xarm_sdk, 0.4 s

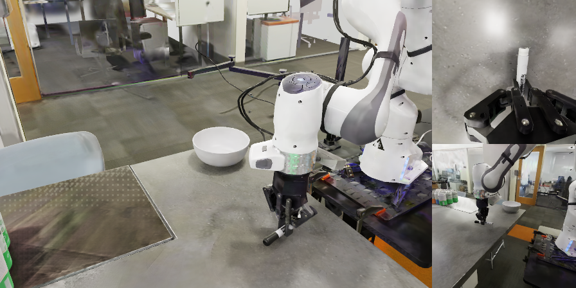R 521 128 25, -2 -1 -100, -14 99 -1, 15. Camera 984 602 582, -45 -76 -47, -86 51 0
arm.set_servo_cartesian([521.3, 128.4, 25.3, -179.6, -1.2, -172.2])
arm.set_gripper_position(146)

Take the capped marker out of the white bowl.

arm.set_servo_cartesian([524.0, 131.2, 18.2, -179.9, -0.1, -172.3])
arm.set_gripper_position(0)
